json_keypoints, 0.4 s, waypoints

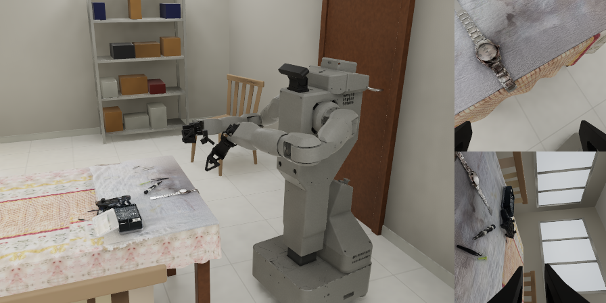R 511 -395 163, 65 76 -1, 7 -5 100, 19. L 525 -97 122, 43 -39 -81, -67 -74 0, 89. Base. Camera 1405 1572 879, -47 -81 -34, -86 51 0
{"right": {"points": [433.3, -486.5, 163.6, 509.3, -393.7, 143.5, 512.2, -395.9, 182.5]}, "left": {"points": [473.7, -50.4, 219.8, 488.9, -137.2, 121.9, 562.0, -56.6, 122.1]}, "base": [0.0, 0.0, 0.000]}

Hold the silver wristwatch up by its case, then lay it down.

{"right": {"points": [434.3, -486.0, 163.4, 510.2, -393.2, 143.0, 512.9, -395.3, 182.5]}, "left": {"points": [473.4, -50.4, 218.2, 489.7, -137.4, 120.6, 562.6, -56.6, 121.5]}, "base": [17.9, -8.3, 0.013]}
